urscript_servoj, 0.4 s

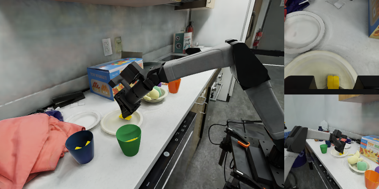R joints 6 126 106 -25 6 4, 569 40 17, 72 -4 -69, -3 -100 2, 20. Camera 288 473 374, 37 -81 -45, -92 -39 -5
servoj([0.0976, 2.1951, 1.8563, -0.4277, 0.1095, 0.0722])
rq_move(186)

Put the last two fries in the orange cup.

servoj([0.0865, 2.1437, 2.0608, -0.6215, 0.1077, 0.0758])
rq_move(224)
